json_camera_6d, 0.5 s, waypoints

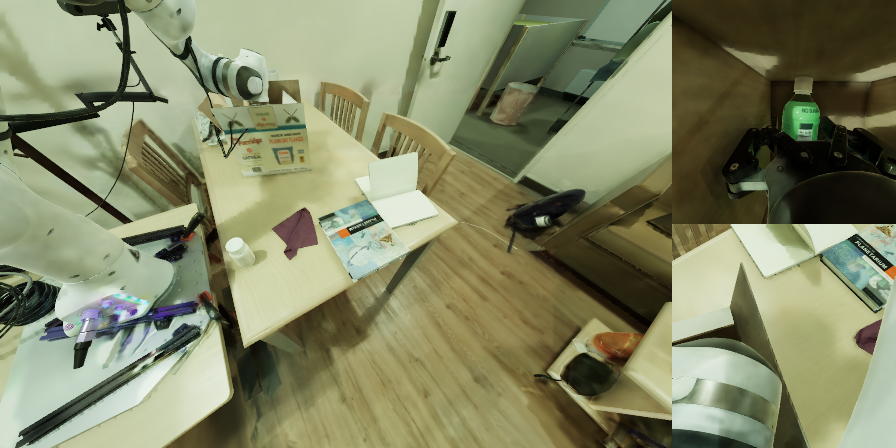R -332 -294 823, -19 75 63, -20 -66 73, 77. Camera 517, 1 -62 -78
{"arm": {"position": [-0.332, -0.294, 0.823], "rotation": [-0.962, -0.013, -0.273, -0.198, -0.656, 0.728], "gripper": 0.077}}

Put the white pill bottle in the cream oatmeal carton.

{"arm": {"position": [-0.335, -0.427, 0.677], "rotation": [-0.982, 0.071, -0.174, -0.170, -0.734, 0.657], "gripper": 0.077}}
